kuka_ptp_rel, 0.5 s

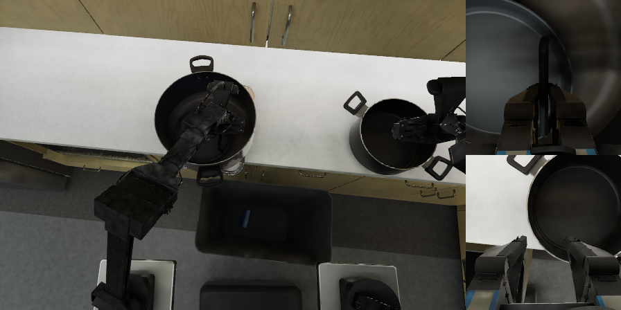R joints -20 8 16 16 44 -32, 432 -420 269, 39 2 -92, 1 -100 -2, 43. L joints -26 43 -12 4 51 -20, 477 82 108, 12 -1 -99, -11 -99 -1, 9. Camera 181 12 970, 25 3 -97, 1 -100 -3

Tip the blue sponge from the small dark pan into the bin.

R: GRIP(41.8)
L: PTP_REL {A1 -0.05, A2 0.08, A3 0.01, A4 0.14, A5 -0.02, A6 -0.48}
L: GRIP(31.9)
